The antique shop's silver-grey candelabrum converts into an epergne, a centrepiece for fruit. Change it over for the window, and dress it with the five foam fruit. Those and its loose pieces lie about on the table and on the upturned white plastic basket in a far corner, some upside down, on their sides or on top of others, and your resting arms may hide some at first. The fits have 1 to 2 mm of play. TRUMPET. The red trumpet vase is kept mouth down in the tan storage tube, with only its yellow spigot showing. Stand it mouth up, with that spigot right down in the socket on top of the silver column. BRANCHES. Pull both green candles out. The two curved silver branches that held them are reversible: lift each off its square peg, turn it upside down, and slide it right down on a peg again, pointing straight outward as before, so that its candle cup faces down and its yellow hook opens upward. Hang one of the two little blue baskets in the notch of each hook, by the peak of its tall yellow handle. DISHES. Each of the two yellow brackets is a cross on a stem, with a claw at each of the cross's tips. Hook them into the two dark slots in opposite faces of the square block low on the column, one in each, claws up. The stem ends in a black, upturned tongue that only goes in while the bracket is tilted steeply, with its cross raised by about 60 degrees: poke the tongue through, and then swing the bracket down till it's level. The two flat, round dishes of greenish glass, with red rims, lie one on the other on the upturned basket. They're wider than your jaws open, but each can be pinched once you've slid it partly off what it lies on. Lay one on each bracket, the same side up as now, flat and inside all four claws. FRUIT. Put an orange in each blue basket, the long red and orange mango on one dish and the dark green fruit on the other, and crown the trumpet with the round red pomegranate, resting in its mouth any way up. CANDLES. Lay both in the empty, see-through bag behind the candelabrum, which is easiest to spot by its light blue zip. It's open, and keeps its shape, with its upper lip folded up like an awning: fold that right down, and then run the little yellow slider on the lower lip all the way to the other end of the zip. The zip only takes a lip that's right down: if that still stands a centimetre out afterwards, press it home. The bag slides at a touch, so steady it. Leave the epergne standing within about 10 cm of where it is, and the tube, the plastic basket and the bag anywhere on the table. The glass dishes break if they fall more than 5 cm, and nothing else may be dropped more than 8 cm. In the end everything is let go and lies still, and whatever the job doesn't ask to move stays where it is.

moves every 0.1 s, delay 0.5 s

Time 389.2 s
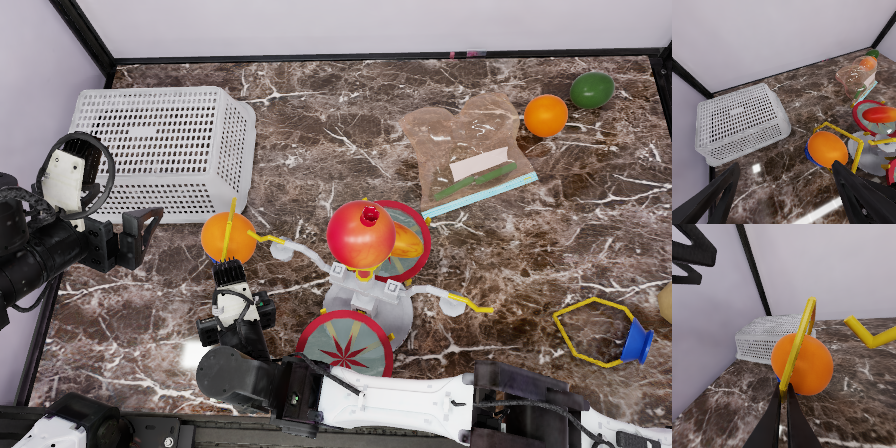C566 R446672314464510593592523533006 L424643325531559574592500461093

R514495497501502503495
R510496499501502502495
R509502499500503497495
R510507500498503492495
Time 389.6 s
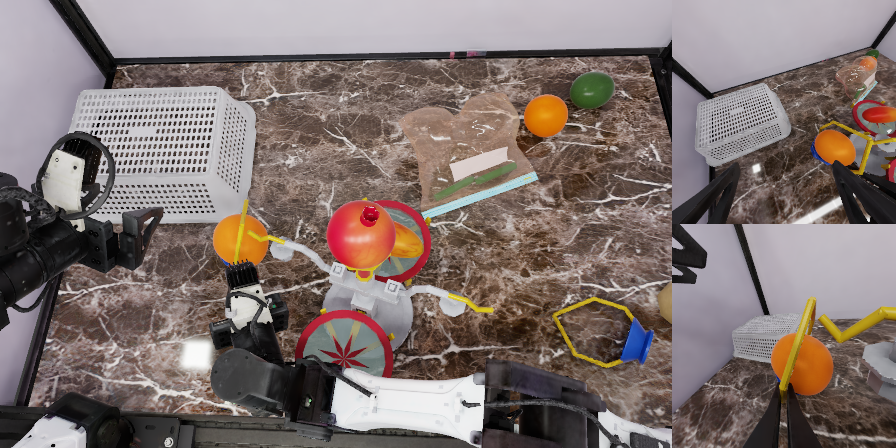C566 R451672313464511593592522533006 L424643325531559574592500461093

R511511499497503488495
R512514499496503486495
R512515500496503486495
R511517500496503486495
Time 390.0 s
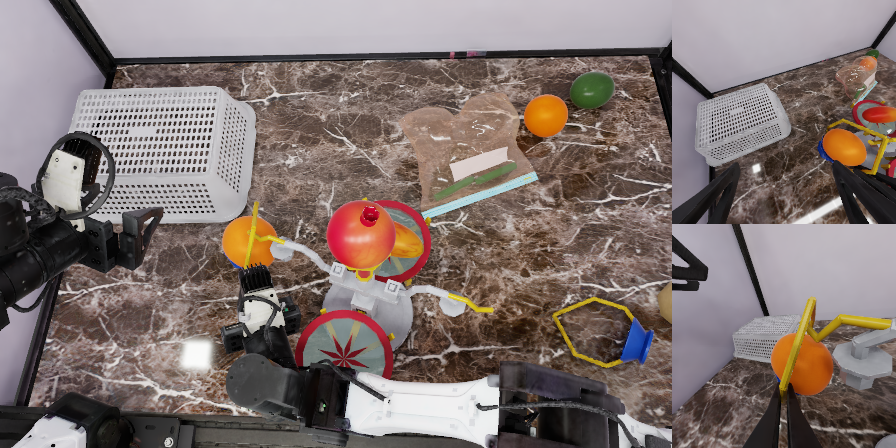C566 R455671311464510593591524533006 L424643325531559574592500461093

R511516500496503486495
R510514500497502487495
R507507500498502491495
R504500501499502495495
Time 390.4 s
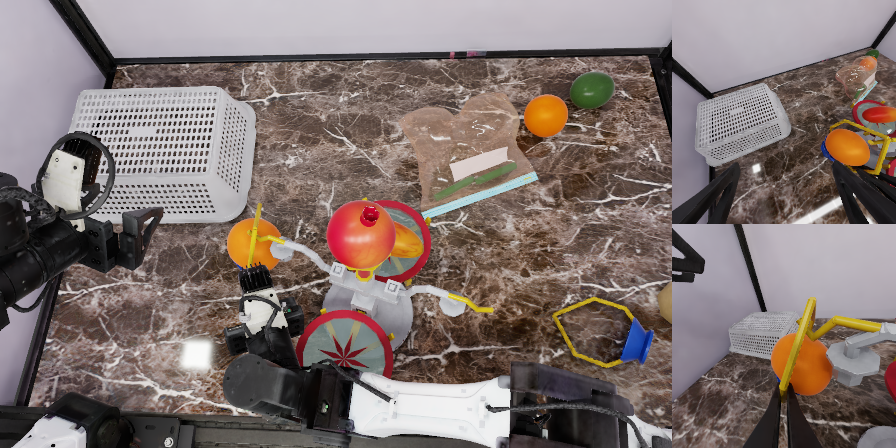C566 R457672311465515592593518533006 L424643325531559574592500461093

R503500502499502497495
R502500503
R501500503
R501500503
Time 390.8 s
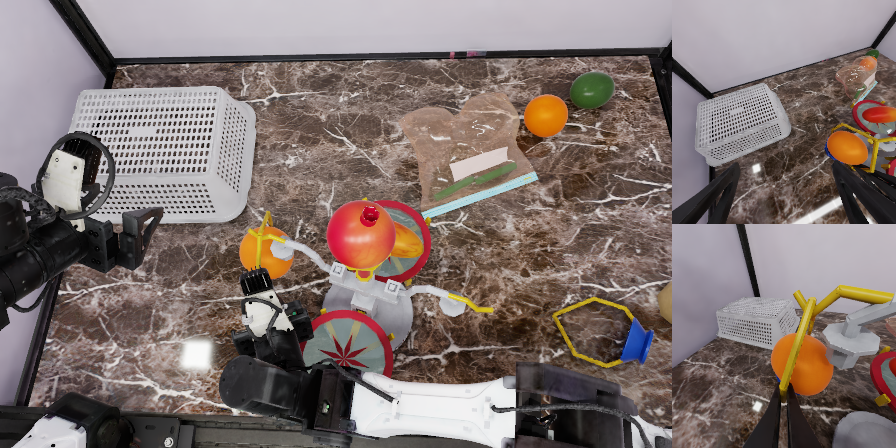C566 R459677310468523592595507532006 L424643325531559574592500461093

R501500503
R501500503
R501500503
R501501503
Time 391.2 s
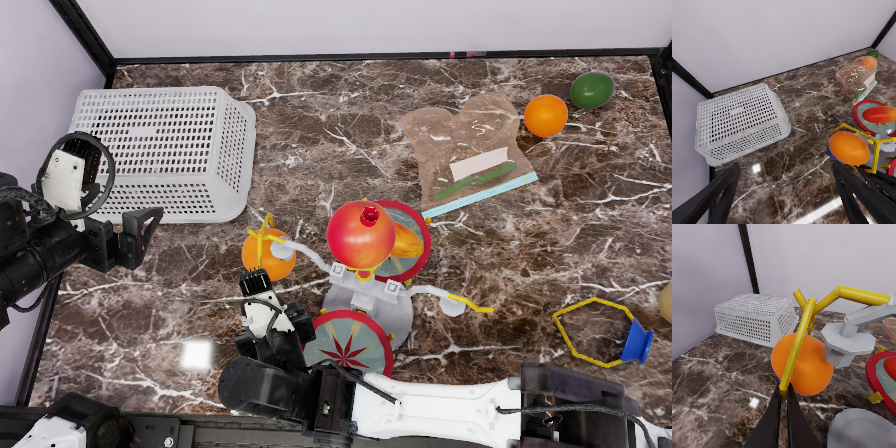C566 R460677309468525591595504532006 L424643325531559574592500461093

R501502502
R501502501
R500502501
R500502501
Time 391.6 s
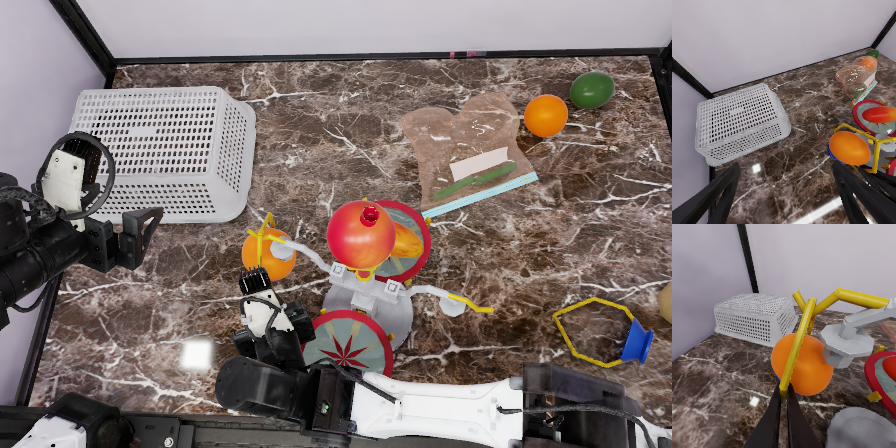C566 R460676309469526591595504531006 L424643325531559574592500461093

R500502501
R499503500
R499503500
R499503500
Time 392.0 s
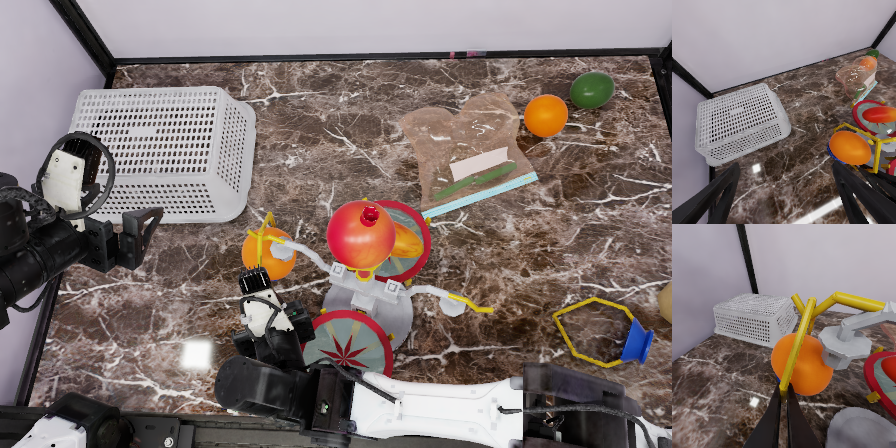C566 R460676310469526592595504531006 L424643325531559574592500461093

R499503500
R499503500
R499503500
R499503500
R499503500
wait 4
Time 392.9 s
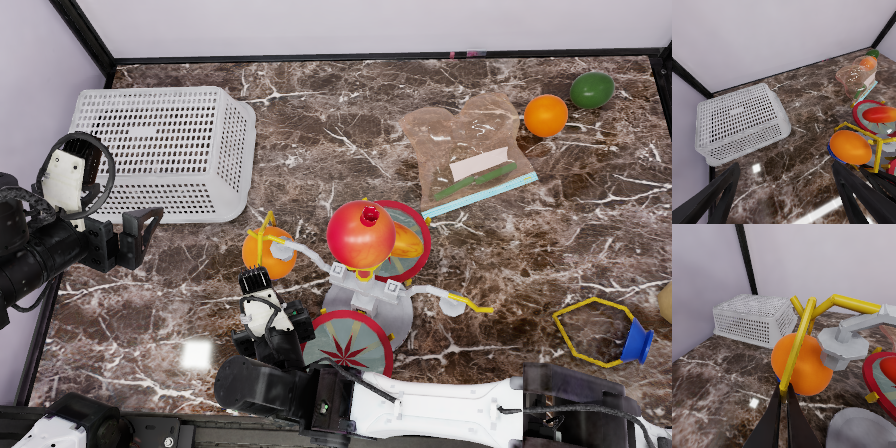C566 R460676310470525592595504530006 L424643325531559574592500461093

R500500500500500500514
R500500500500500500514
R500500500500500500512
hold
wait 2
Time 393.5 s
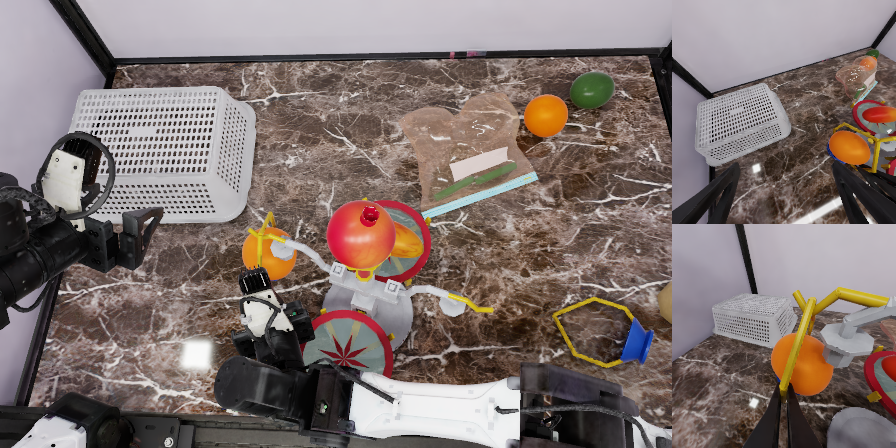C566 R460677310470526592595504530006 L424643325531559574592500461093

hold
hold
hold
hold
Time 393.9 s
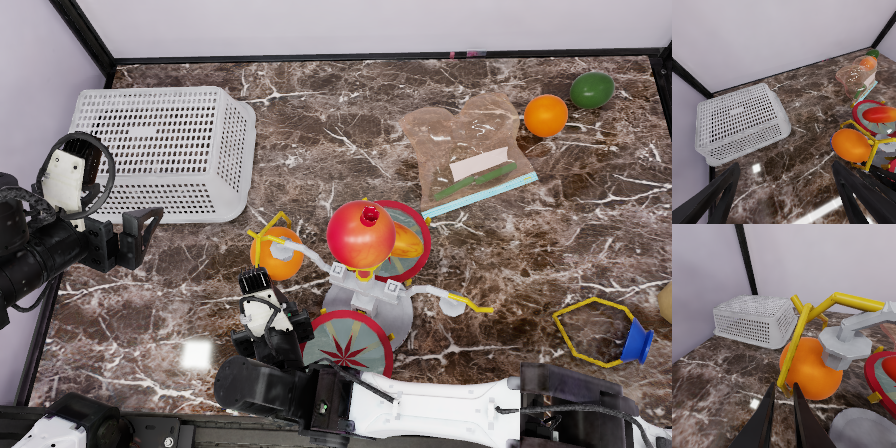C566 R460676310470525592595505530018 L424643325531559574592500461093

R504499490
R508496481
R512494475
R515492468
R512477471499497501500
R509459478499495504500
R507434481499491508500
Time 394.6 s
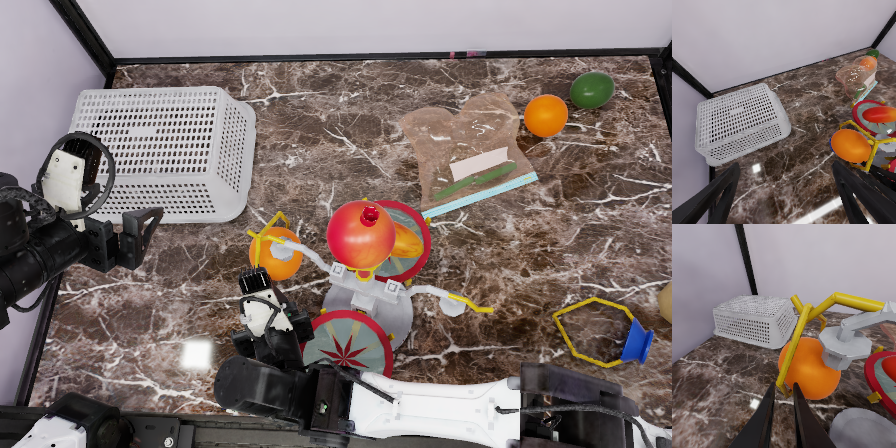C566 R460676310470525592595505530018 L424643325531559574592500461093

R506418478499486510500
R507411471500482510500
R506410465501478509500
R509415463502477507500
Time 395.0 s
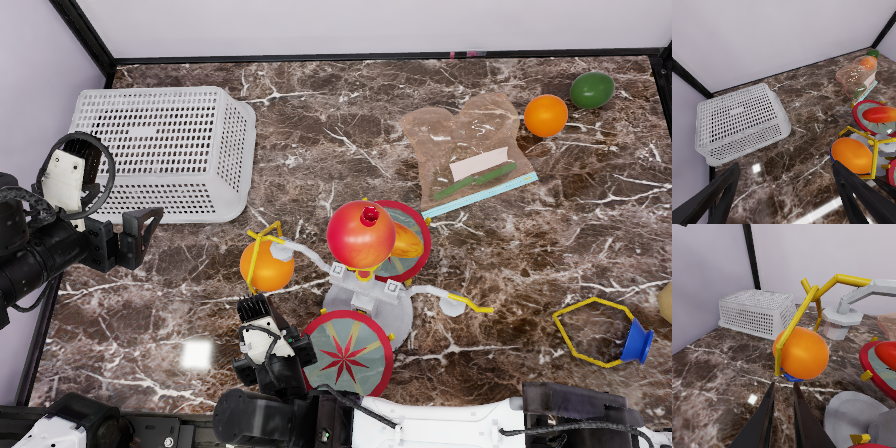C566 R460676301468526591595502533018 L424643325531559574592500461093

R512420464504476506500
R521426476506478503500
R529428486508480501500
R538445513509486494500
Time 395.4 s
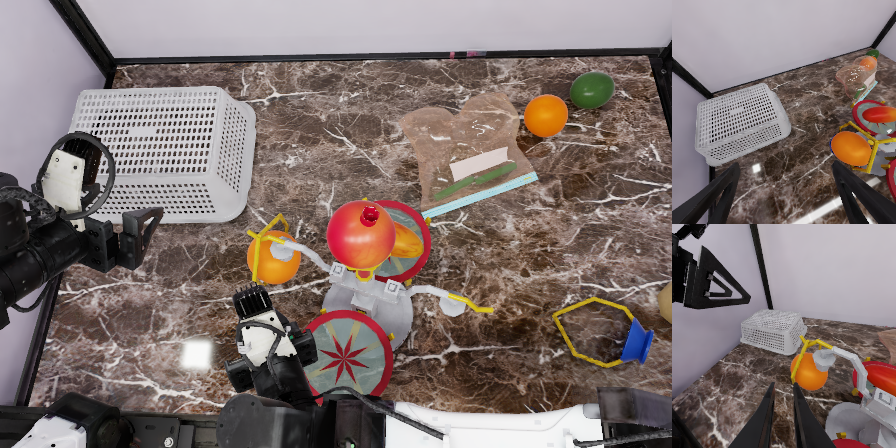C566 R462652296457520588590514541018 L424643325531559574592500461093

R543462535510492488500
R548485557509498481500
R550503564508502476500
R552512557506501473500
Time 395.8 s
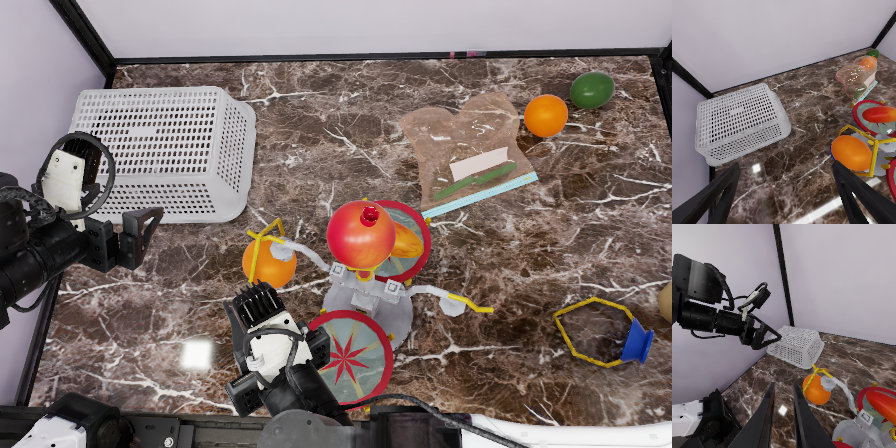C566 R466626288441512580580520556018 L424643325531559574592500461093

R556514550505501473500
R562513544503500474500
R567511541502501475500
R568522536499500472500
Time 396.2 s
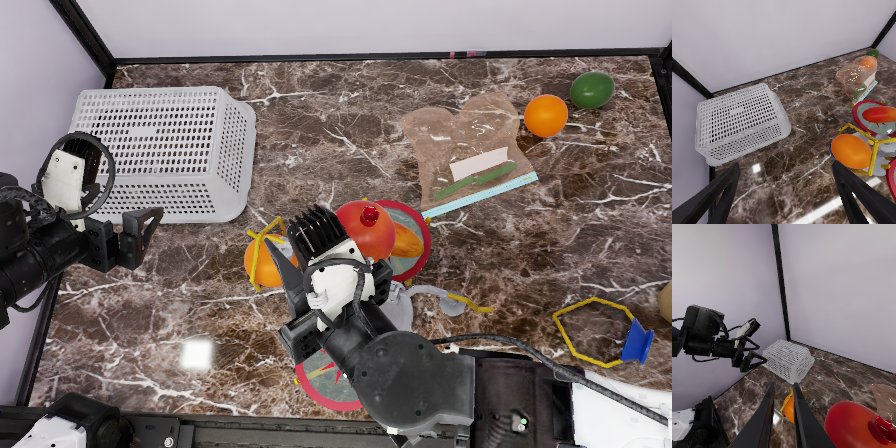C566 R481609301440508580580511559018 L424643325531559574592500461093

R566534532496500470500
R556557526490498465500
R547574522486497462500
R541586515481495462500
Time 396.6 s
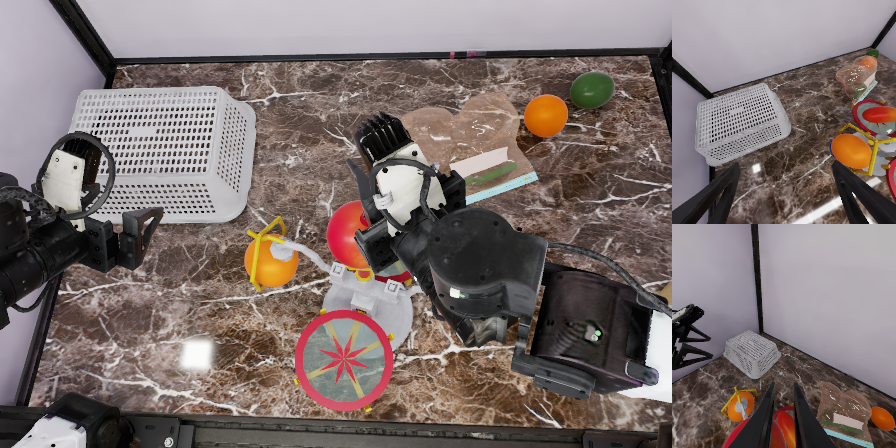C566 R500609320451518586586490551018 L424643325531559574592500461093

R539593511478495462500
R541595505475495464500
R544595501473495465500
R550593493470494467500
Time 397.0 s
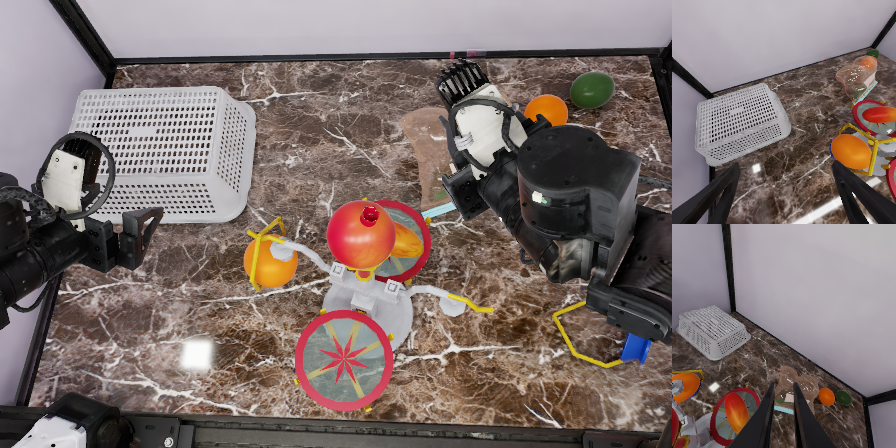C566 R523615333465531588584470544018 L424643325531559574592500461093

R554588488468495469500
R558583479466495472500
R560580471463495474500
R563575461460495476500
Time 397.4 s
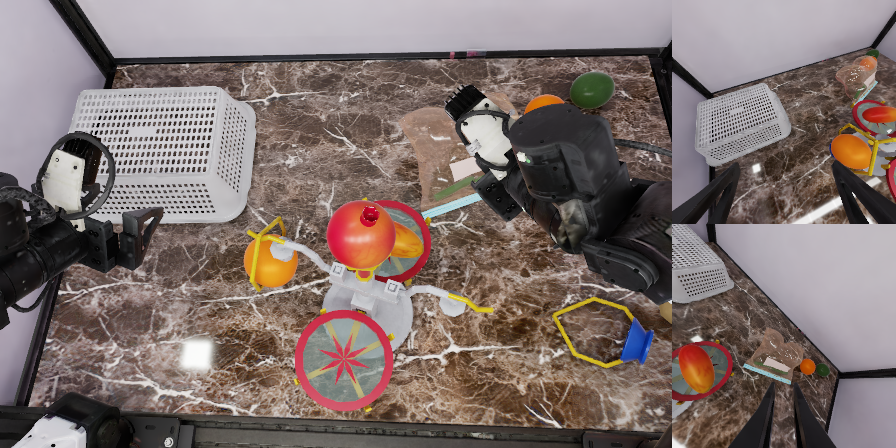C566 R537637339481557580571452551018 L424643325531559574592500461093

R565569454457495478500
R565563443454496482500
R565557434451496484500
R558551430453497489500
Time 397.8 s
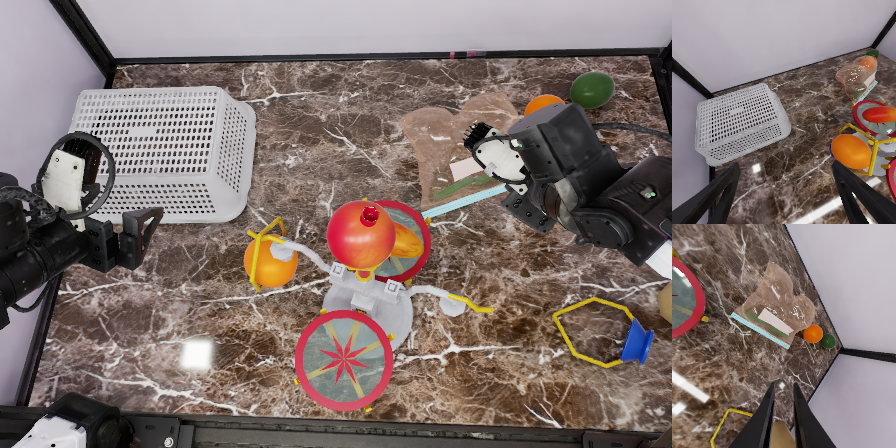C566 R554659338501580560557450565018 L424643325531559574592500461093

R551547429455498492500
R533540443467498497500
R519534457477498499500
R506521471486498501500
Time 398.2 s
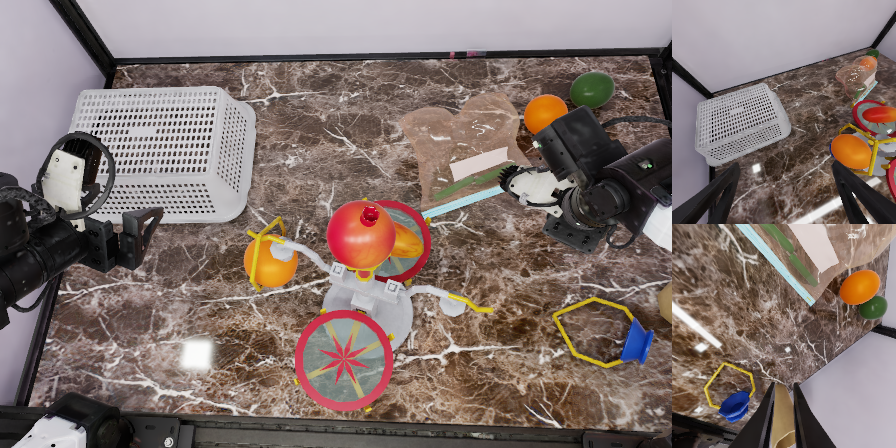C566 R574677330519594528549466580018 L424643325531559574592500461093

R501513480490499502500
R499508485493500503500
R500508485493500503500
R500507485493500503500
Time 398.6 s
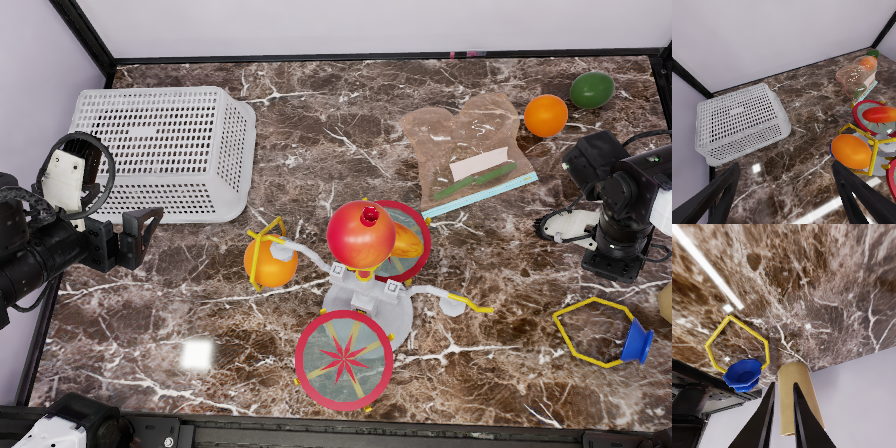C566 R588690315528596496547490588018 L424643325531559574592500461093

R500507484493501502500
R500505486494501502500
R500503490495501501500
R501501493496501500500
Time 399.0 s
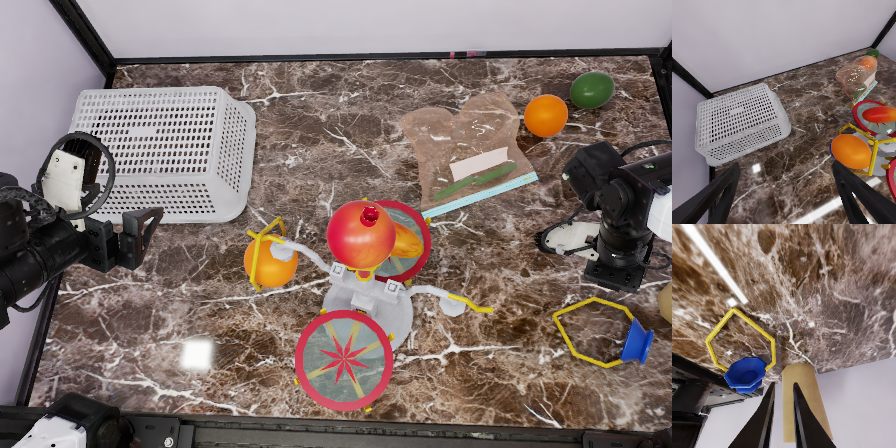C566 R589692313528596492545494589018 L424643325531559574592500461093

R501500495
R501500496
R501500498
hold
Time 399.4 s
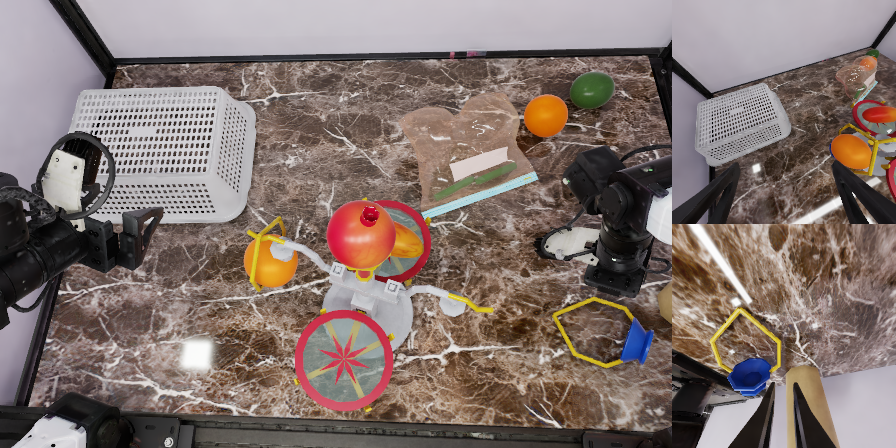C566 R589694311526596489545498589018 L424643325531559574592500461093

hold
hold
hold
hold
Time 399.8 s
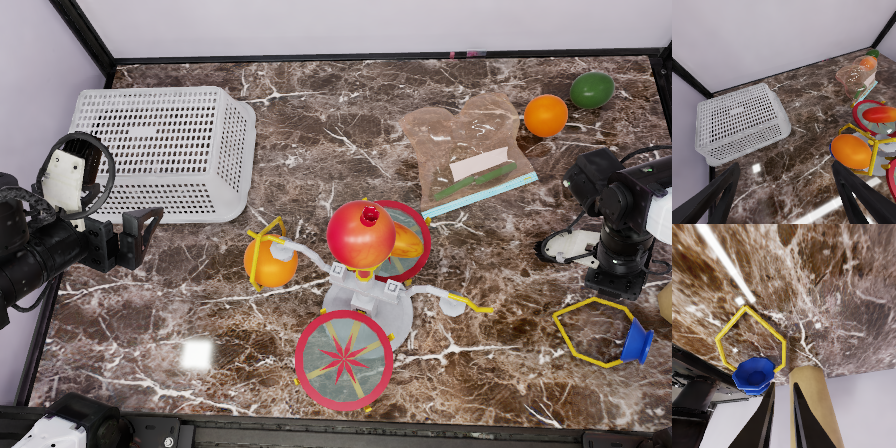C566 R589694309526596486546500589018 L424643325531559574592500461093

R500502501502500500530
R501505501502500501530
R502513500502500501519
R502520500503501502500
R504526502503501502500
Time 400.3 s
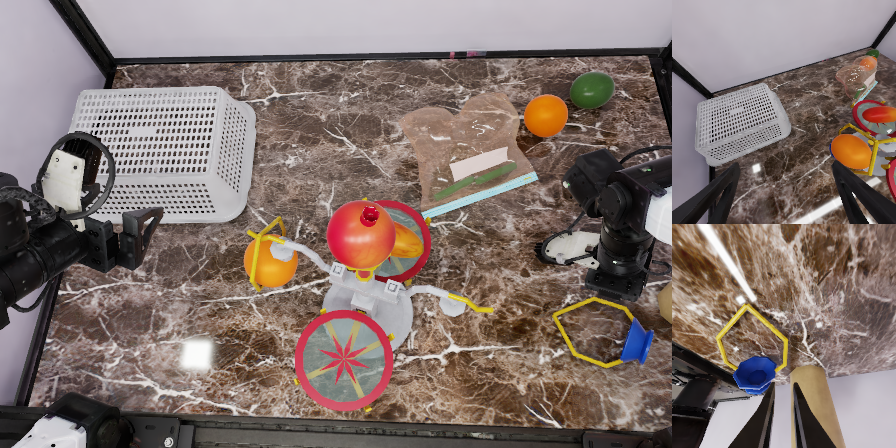C566 R589694309526595485546501589018 L424643325531559574592500461093

R504529504504500503500
R503529506505500503500
R503530506505499503500
R501524508505498502500
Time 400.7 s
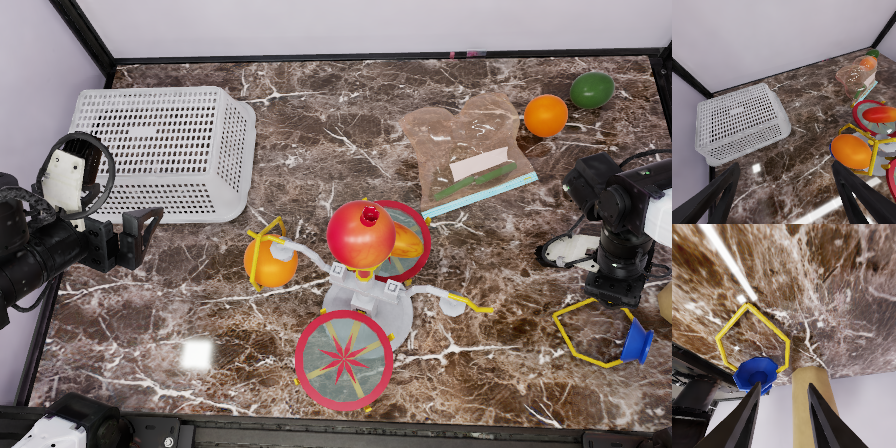C566 R590696308526595484546502589048 L424643325531559574592500461093

R500518509504498502500
R498511509504498502500
R498507508504498502500
R499504506503499502500
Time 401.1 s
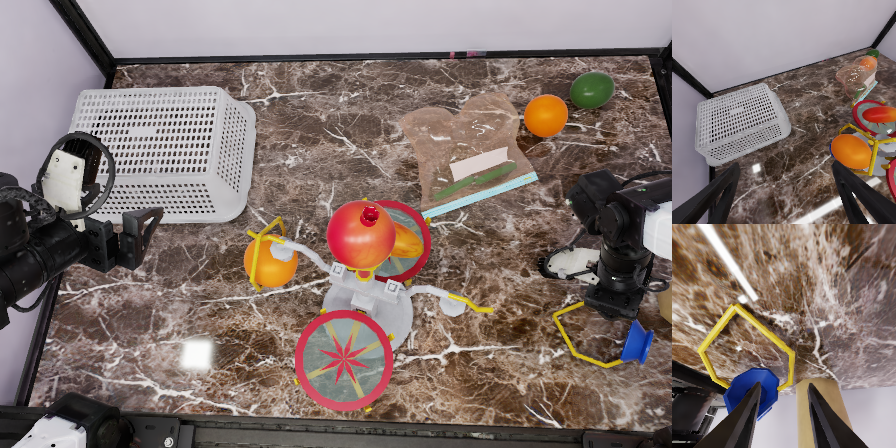C566 R592704305526595483548503588048 L424643325531559574592500461093

R499503505502499501500
R499503504
R499503504
R499502503
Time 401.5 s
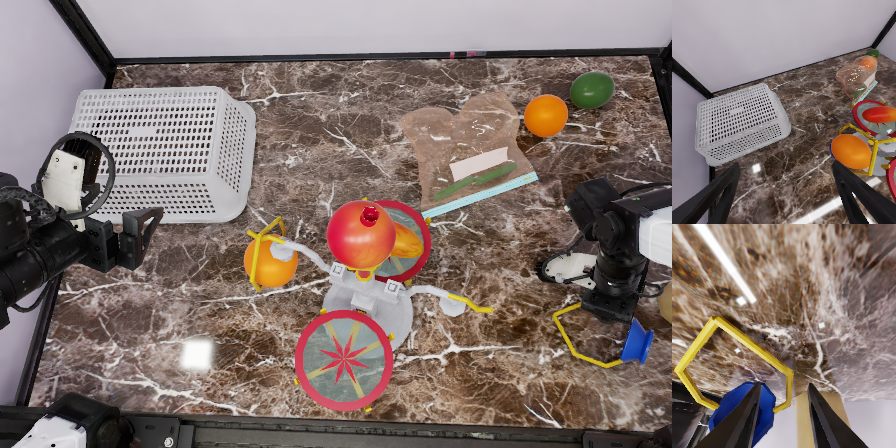C566 R593709306525595485548502588048 L424643325531559574592500461093

R499502502
hold
hold
R500500499500500500460
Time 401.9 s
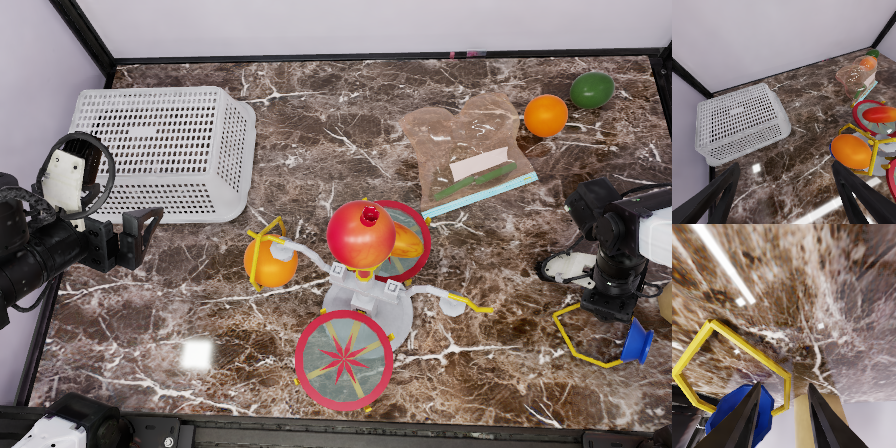C566 R593709307525596485547501588048 L424643325531559574592500461093

R500500499500500500460
R500500499500500500467
R500499500500500500493
R500499500500500500495
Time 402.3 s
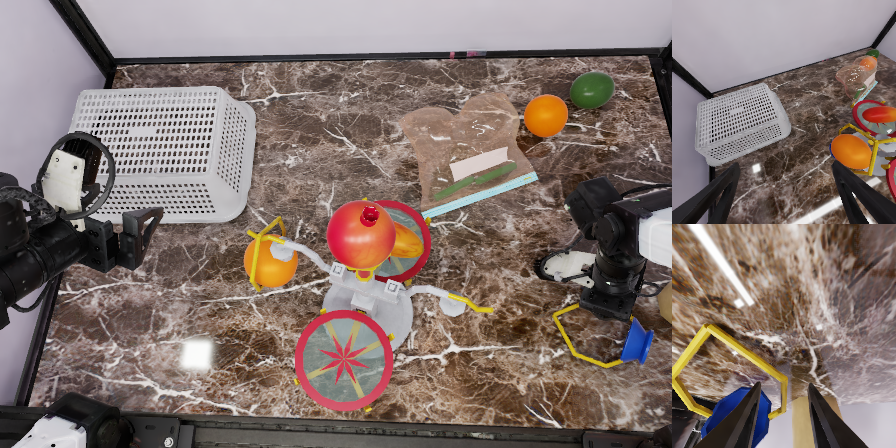C566 R592710308525596487547500588048 L424643325531559574592500461093

R500499500500500500495
R500499500500500500495
hold
hold
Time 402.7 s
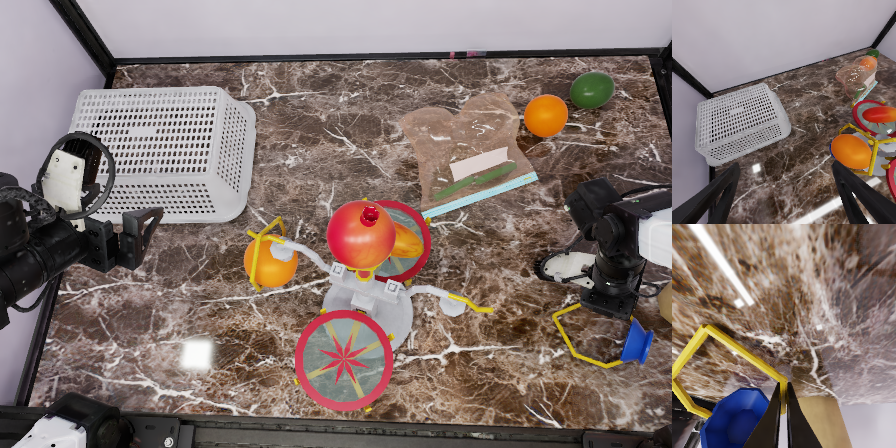C566 R592710307525596487547500588006 L424643325531559574592500461093

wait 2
R500488500
R500477500
R500466500
R499457502
R494466502504503507495
R489478499505506512495
R478488500508511523495
R468492503512515532495
R460489506515516539495
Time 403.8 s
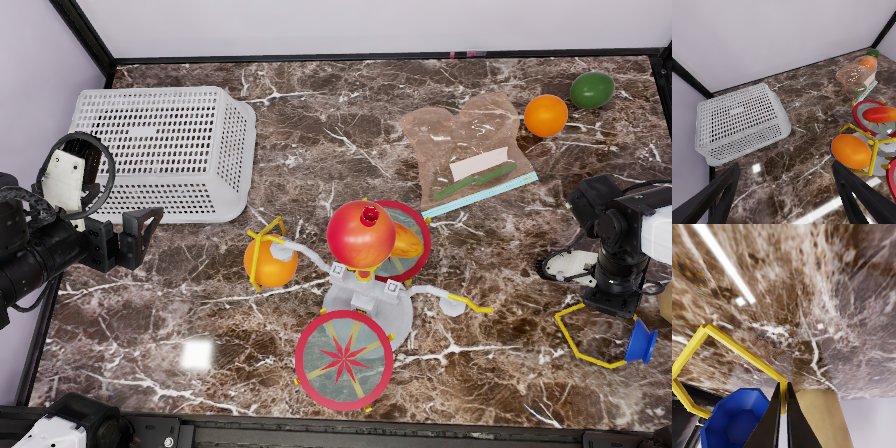C566 R592706307525596486547501588005 L424643325531559574592500461093

R454484512518516543495
R451474518520514546495
R450468520521512548495
R452458520522508550495
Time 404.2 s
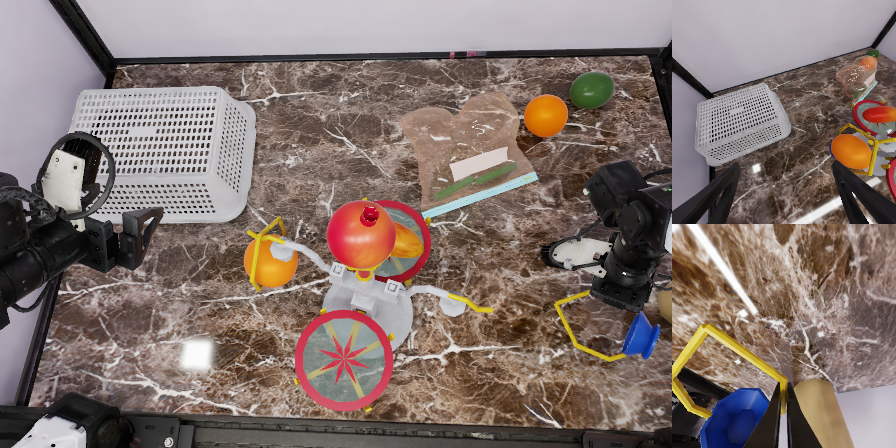C566 R589700308512599491551501586006 L424643325531559574592500461093

R453450518523505550495
R457440512525500550495
R459433506527495550495
R464429497528489549495
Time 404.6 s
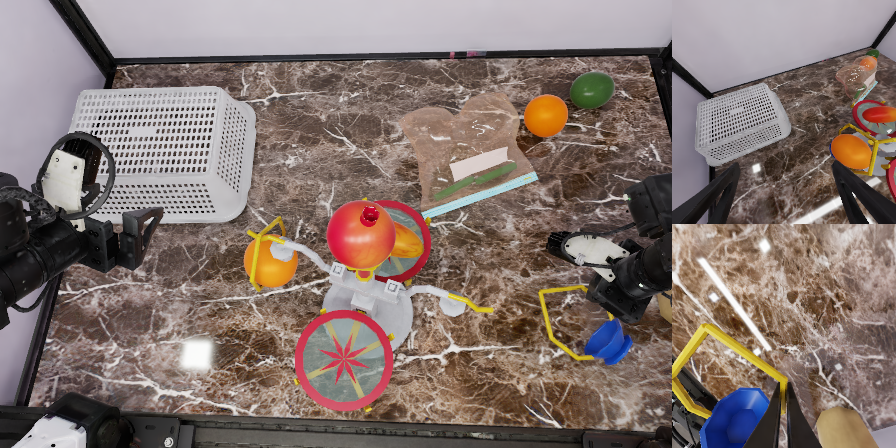C566 R580697308477597507562509578005 L424643325531559574592500461093

R467427489529485548495
R467439489528480542495
R466450490527477537495
R466465495523476529495
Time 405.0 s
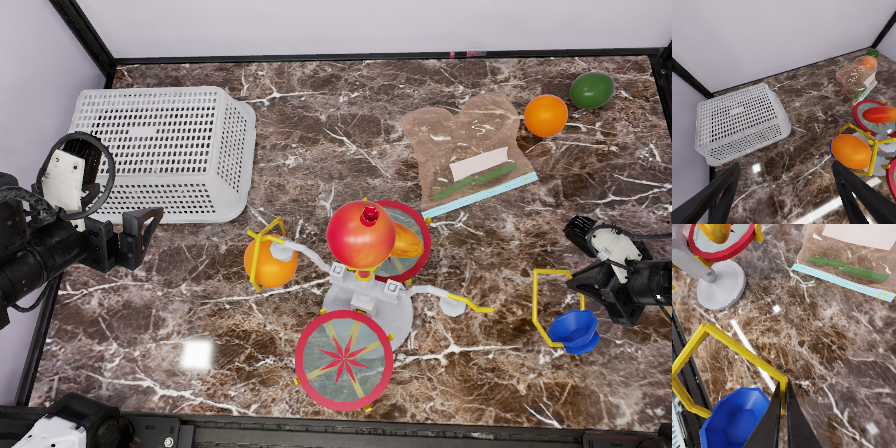C566 R571687310441576529562519576005 L424643325531559574592500461093

R467474498522478523495
R467480493520478518495
R469483487521479516495
R466481481520481514495
